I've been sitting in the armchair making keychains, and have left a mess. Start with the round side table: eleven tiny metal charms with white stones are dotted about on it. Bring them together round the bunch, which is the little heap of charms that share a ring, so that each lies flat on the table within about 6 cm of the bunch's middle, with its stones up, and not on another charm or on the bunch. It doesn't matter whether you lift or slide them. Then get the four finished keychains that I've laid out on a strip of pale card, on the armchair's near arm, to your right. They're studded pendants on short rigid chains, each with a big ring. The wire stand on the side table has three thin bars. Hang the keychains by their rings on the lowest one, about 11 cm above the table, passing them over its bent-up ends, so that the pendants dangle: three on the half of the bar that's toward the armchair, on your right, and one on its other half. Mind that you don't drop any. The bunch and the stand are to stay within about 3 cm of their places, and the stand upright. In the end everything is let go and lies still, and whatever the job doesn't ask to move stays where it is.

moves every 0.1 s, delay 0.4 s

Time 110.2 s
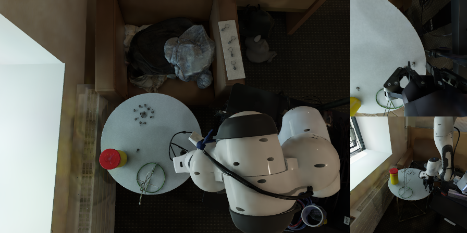C581 R520772238502600500581499442056e535604240

R497504502
R499501501
hold
R500497501
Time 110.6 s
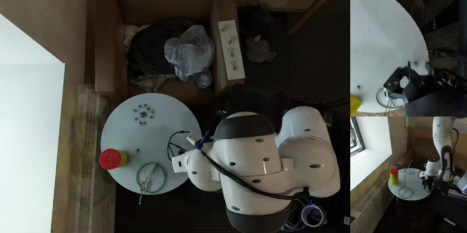C581 R518774239500600500583500444056e533606239

R500497500
R500497500
R501497499
R501497498
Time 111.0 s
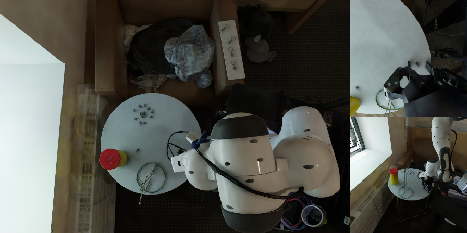C581 R517775239500600500583500444056e532607239

R501497498
R501497498
R501497498
R501497499
R500497500
R500497500
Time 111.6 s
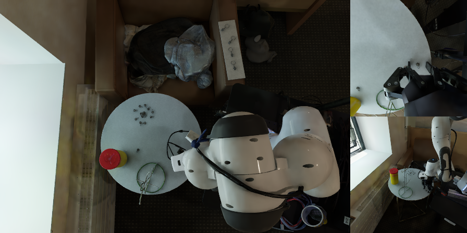C581 R517775239500600500583500444056e532607240

R501497501
R502498501
R503498501
R503499501
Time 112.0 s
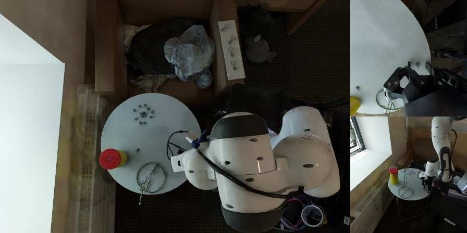C581 R517775239500600500583500444056e532607240

hold
hold
hold
hold
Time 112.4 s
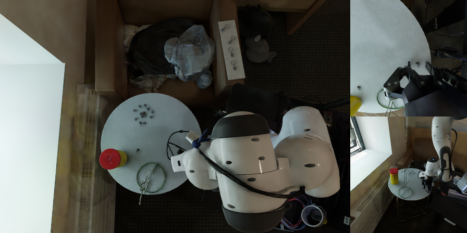C581 R517775239500600500583500444056e533607240

hold
R500501500500500499474
R500502500500500499474
R499502500500500500460
R498501499500500500472
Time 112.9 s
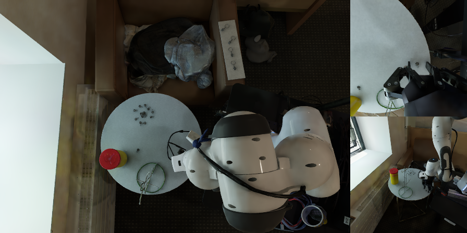C581 R518774239500600500583500444056e533607240

R498502499500500500470
R498502499500500500483
R497492500500501500488
R496482501500501500488
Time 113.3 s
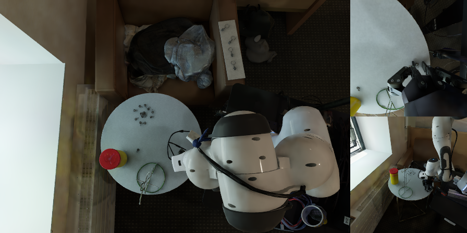C581 R518775239501600500583500444017e533607240

R486478510500503500488
R478476519500504500490
R472482528500505500490
R467489532500505500490
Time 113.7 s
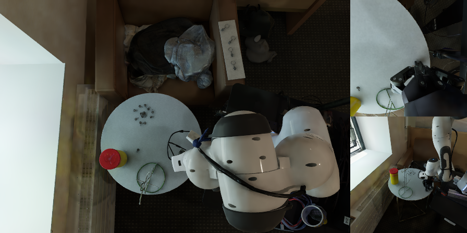C581 R518774239501600500583499444011e534605241

R463496533500504500490
R461501532500503500490
R460504530500503500490
R460506530499503500490
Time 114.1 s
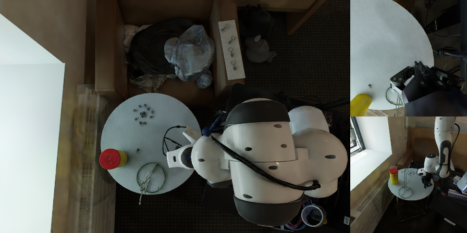C581 R511768246501600501579500439011e538600247

R460507530499503500490
R460509531499503500490
R460512532500503500490
R460514531500503500490
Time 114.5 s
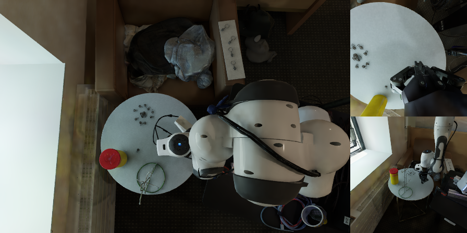C581 R500766256501600501575500434011e540599255

R460517530500503500490
R459518529500503499490
R459519530500503499490
R458519531500503499490
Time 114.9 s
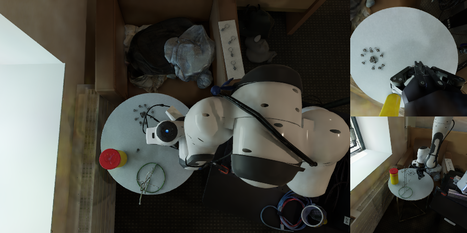C581 R490764266500600500572500430011e540600262

R468519521
R471519519499502500490
R474519516
R475518516499502500490
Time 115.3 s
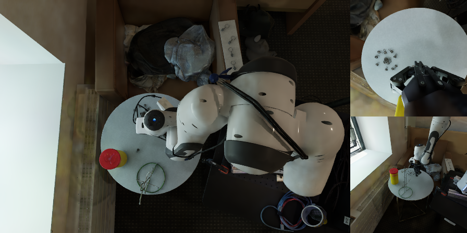C581 R480763276500600501569500427011e538602266

R479518513
R482522510499502499490
R485525506
R486527504499502499490
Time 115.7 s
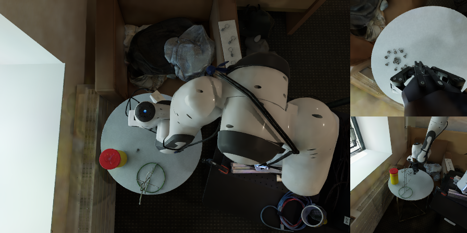C581 R473764282500600501567500426011e537605270

R487527504
R489525503
R491525502
R493526501
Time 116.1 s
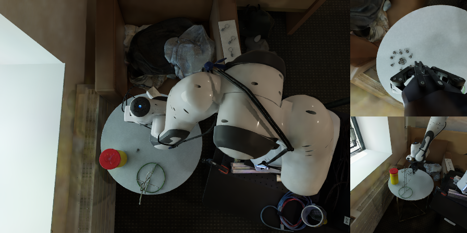C581 R470765285500600501566500425011e536608272

R494524500
R495523500
R495522500
R495521500
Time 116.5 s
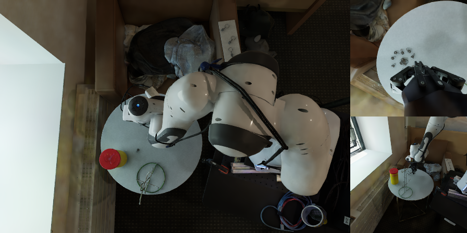C581 R468768286500600500566500425011e534610273

R494519500
R494518500
R494518501
R495518500
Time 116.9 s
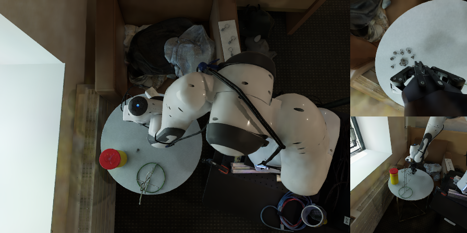C581 R468769286501600500566499424011e533611273

R495518500
R496517500
R496513500
R497508500
R498502500
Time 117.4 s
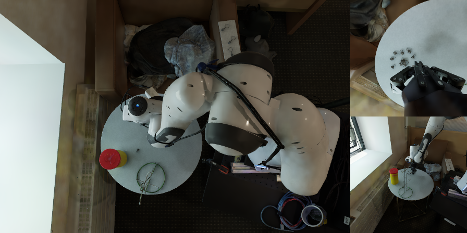C581 R468770286501600500565499424011e532613273

R500498501
R501497500
R502497500
R502497500
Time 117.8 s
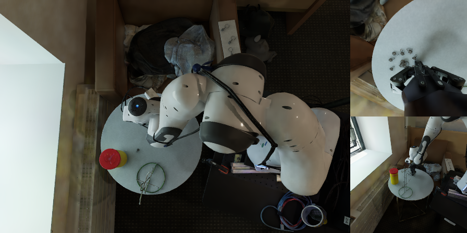C581 R467775286501600499565499424011e530616274

R502497500
R502497500
R502497500
R502497500
R502497500
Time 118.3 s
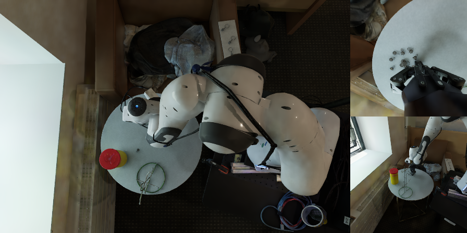C581 R466775286501600500566499424011e530616274

R502497500
R502497500
R502497500
R502497499
R503498499
R503499499
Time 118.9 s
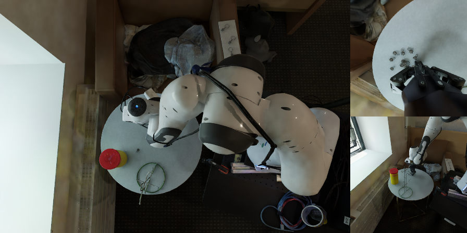C581 R466774286501600500565499424011e530616274

R502499499
hold
hold
hold
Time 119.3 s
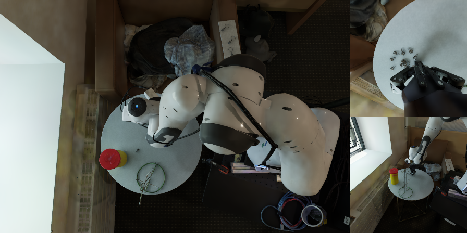C581 R467774286501600500565499424011e530616274

hold
R500501500500500500514
R500500500500500500513
R499491499500499500513
R498481497
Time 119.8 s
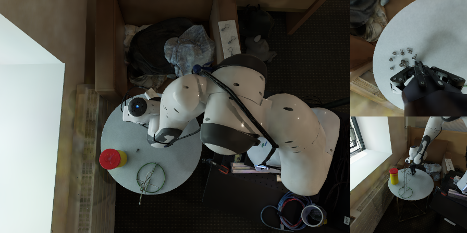C581 R467774286501600500565499424011e531615274

R494478484496494505500
R491478471492489509500
R488484459487485512512
R487491457485483513512
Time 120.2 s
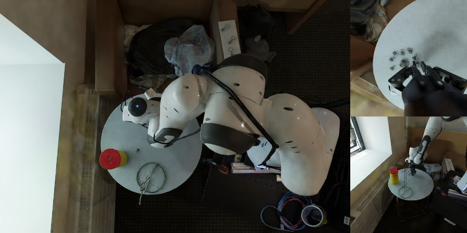C581 R466773286500600500565500424024e531614274

R486496459484483513514
R483500459483483514500
R479503457484483512500
R477506457485484511500
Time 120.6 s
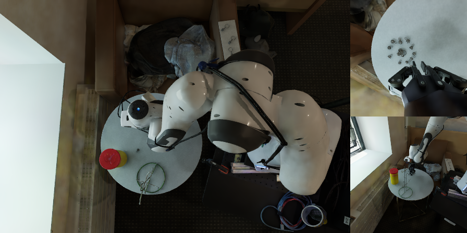C581 R463767275492599492573500432036e535612277

R479507469489489508500
R477507472492492507500
R476506476495494505500
R475505477496495504500
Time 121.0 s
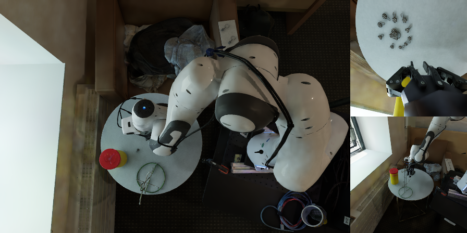C581 R461765262486596476584498445039e538613285

R477504481497496504500
R479508484498497503500
R481511487498498503500
R483513490498499503500
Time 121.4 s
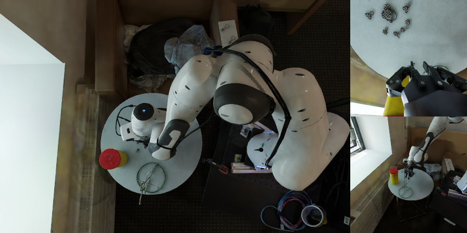C581 R459765254485594471587498450039e537617288

R483515493498500502500
R484516495
R484517497
R485517499498501502500
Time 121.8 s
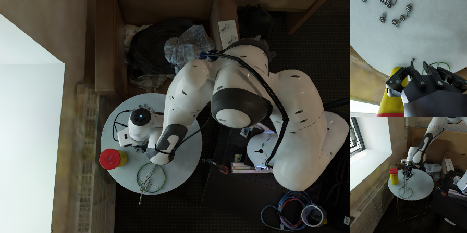C581 R457766249485594470588499453039e535618286

R485515500498501502500
R486512501498501503500
R486510501499501503500
R487508501
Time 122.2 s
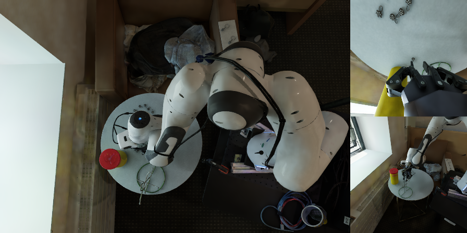C581 R456768248486594470588498453039e534620286

R487508501
R488507501
R489507501
R492506501
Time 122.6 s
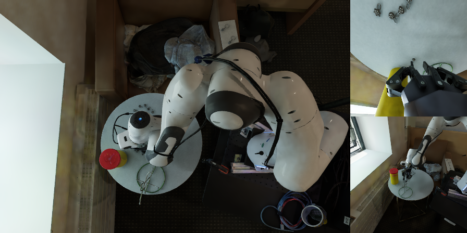C581 R456769248485594469588499453039e533621286

R495504501
R498502500
hold
R501498500
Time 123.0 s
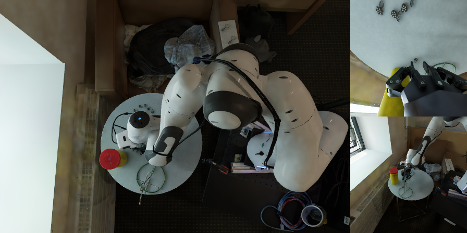C581 R453771248483594469588500452039e532623286

R502497500
R502497500
R502497500
R502497500
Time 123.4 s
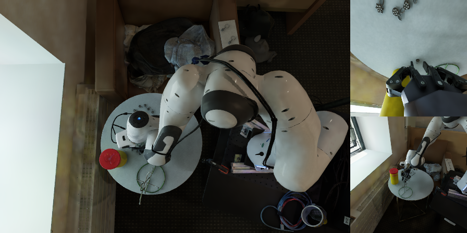C581 R452772248483593469588500452039e532625287

R502497500
R502497500
R502497500
R502497500
R502497500
R502497500
R502498500
R503498500
R503499499
R502500499
R501500500
hold
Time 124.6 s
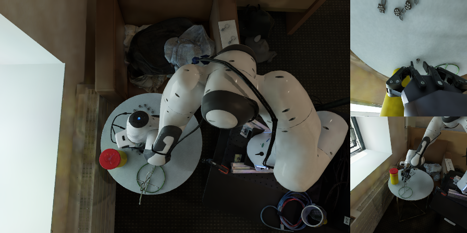C581 R452771248483593469588501452039e532624287

hold
hold
R500501501
R499503501
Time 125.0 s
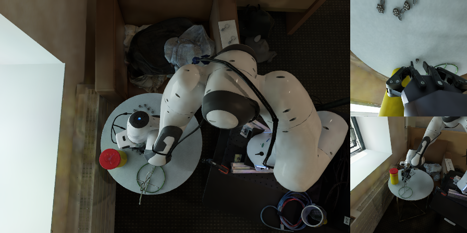C581 R453771248483593469588500453039e532624287

R499504501
R498505501
R497506501
R497507501
R497509501
R497510501
R497511501
R497512501
R497513501
R496514500
R496515500
R496516499
R495516499
R494516499
R494516500
R493517500
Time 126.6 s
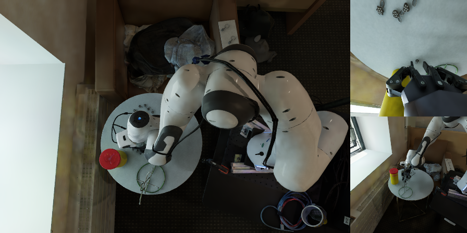C581 R453772248483594469588500453039e532624287

R492517500
R491517500
R490517500
R490517500
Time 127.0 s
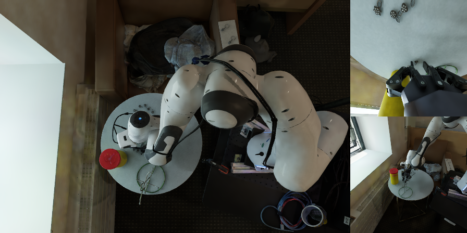C581 R454773248484594469588499452039e531625287

R490518500
R491518500
R491520500
R491521500
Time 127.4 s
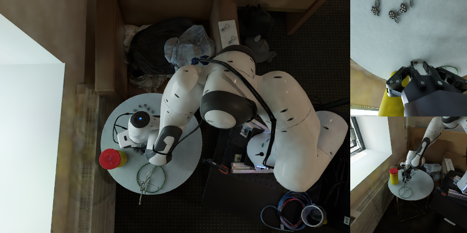C581 R454774248484594469588499452039e531625287

R500500500500500500500
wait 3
R498499499
R495497499
R495498499500500501494
R496499499500500500494
R497500499500500500495
R497501499
R497501499
R497501499
R497501499
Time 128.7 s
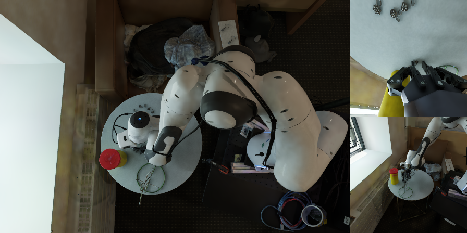C581 R454773248484594469588499453033e531625287

R497501500
R497501500
R498501500
R498501500
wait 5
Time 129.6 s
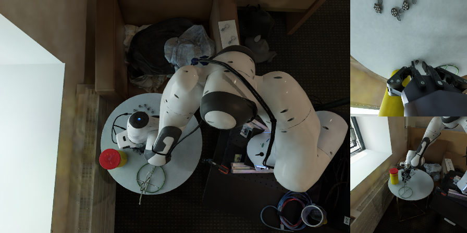C581 R453773248484594469588499453033e531625287

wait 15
R500500500500500500490
R500500500500500500490
R500500500500500500491
hold
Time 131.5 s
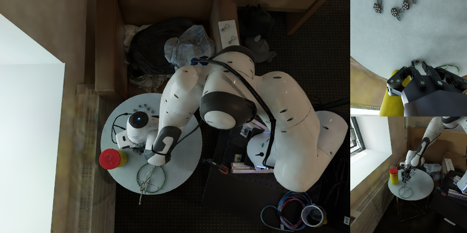C581 R453773248484594469588499453033e531625287

hold
hold
hold
hold
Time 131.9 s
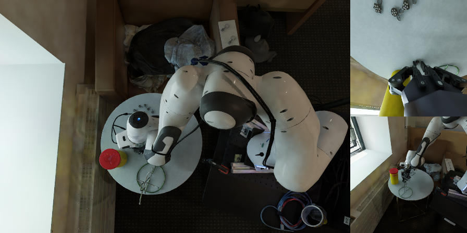C581 R453773248484594469588499453024e531625287

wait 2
R500500500500500500490
R500500500500500500490
R500500500500500500483
R500500500500500500492
R500500500500500500487
R500500500500500500488
R500491501500500500488
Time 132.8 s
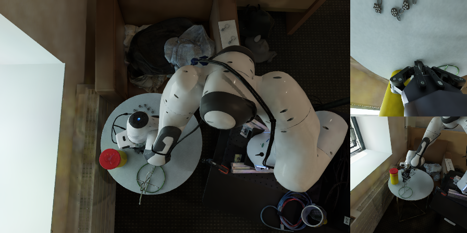C581 R453773248484594469588499453013e531625287

R500481503500500500488
R498478516
R498476529500498500490
R499479541500491500490
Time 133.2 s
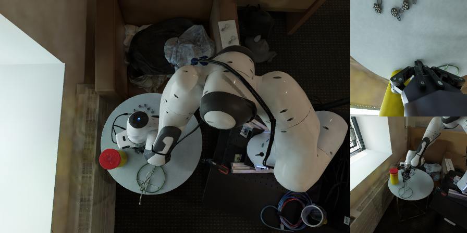C581 R453773248484594469588499452011e531625287

R500483548500482500490
R500488550500476500490
R497491549499473501490
R494495545498472502490
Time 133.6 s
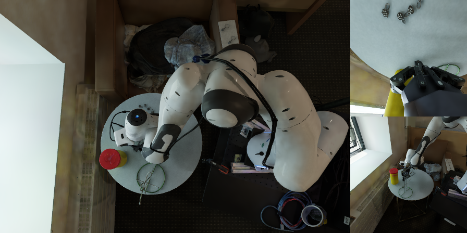C581 R451770253484594469588499453011e533624289

R492498541497472502490
R491501539497472502490
R490502539497473502490
R491501526497480502490
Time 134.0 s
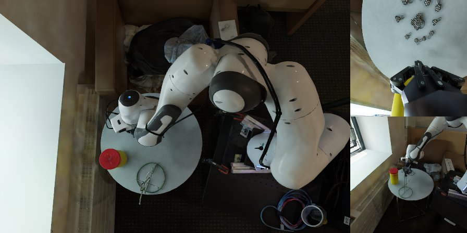C581 R451767270493595468597498474011e538625296

R491500524496481502490
R492500521496482502490
R493499521497482502490
R493498516497486502490
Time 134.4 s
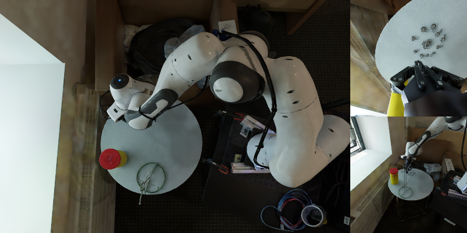C581 R450768283501595468600498498011e540630301

R495502511497490502490
R496505507497492502490
R497507505497493502490
R497507505497493502490
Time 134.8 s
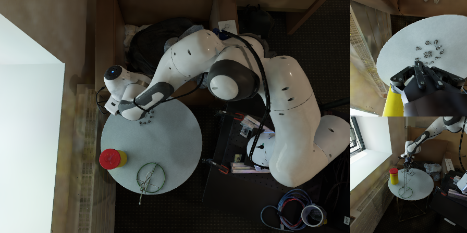C581 R449768290506594468599497512011e539634303

R497505504497494502490
R498505503497495502490
R498505501498496501490
R499503500498496501490
